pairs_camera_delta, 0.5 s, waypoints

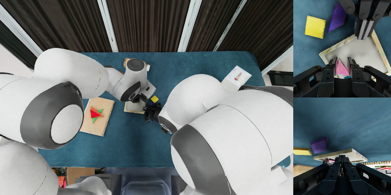R -5 64 890, -62 -22 75, -64 70 -31, 1. L -40 4 922, 1 41 91, -59 74 -32, 22. Camera 867, -1 -41 -91

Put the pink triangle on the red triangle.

R: position x=+4 y=+19 z=+22 rotation rx=-1.4 ry=+1.6 rz=-1.0 grip=-1 | L: position x=-15 y=-8 z=-37 rotation rx=-0.1 ry=+0.8 rz=+1.6 grip=-22
